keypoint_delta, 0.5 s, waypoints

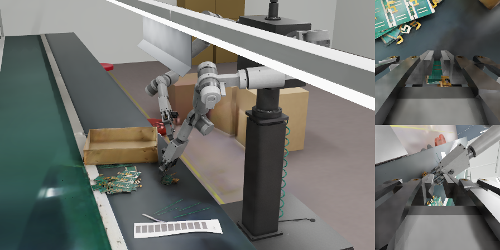R -79 735 1881, 16 51 -85, -25 -81 -53, 18. L -110 879 1776, -39 88 26, 56 0 83, 14. Camera 917, 0 34 94, 100 0 0

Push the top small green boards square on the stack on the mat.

R500500500501504502499496497 L504494495502499504498499496
